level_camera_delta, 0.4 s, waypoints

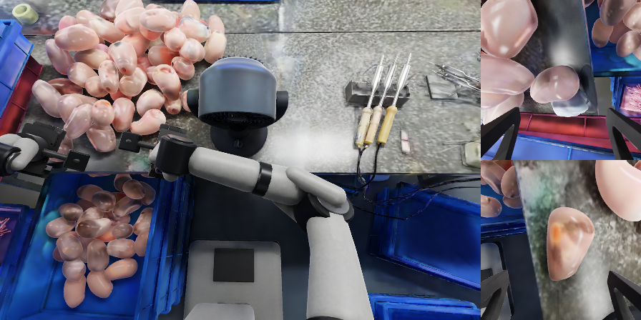R -222 599 226, -41 87 25, 20 -19 96, 89. L -498 547 215, -31 91 26, -29 17 -94, 75. Camera 705, -2 94 33, 100 2 0

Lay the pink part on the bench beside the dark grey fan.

R490498507501502502500 L488497498499499499501
